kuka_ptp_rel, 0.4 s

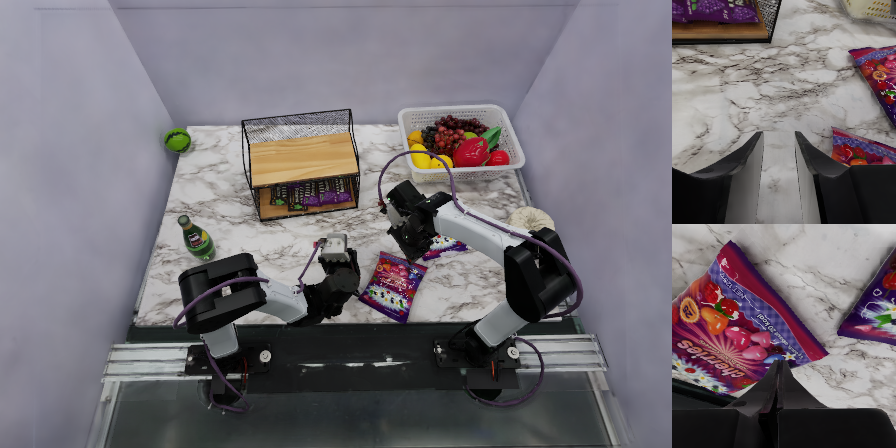R joints 33 91 61 -49 1 0, 233 -158 61, 14 9 -99, 53 -85 0, 0. L joints -72 97 30 47 -56 -34, 247 4 80, 95 -22 -20, -16 -95 28, 25. Camera -180 47 954, 51 -1 -86, -2 -100 0

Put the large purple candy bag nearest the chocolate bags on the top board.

L: PTP_REL {A1 -9.55, A2 -1.91, A3 0.40, A4 -3.44, A5 -2.75, A6 21.10}
L: GRIP(35.6)
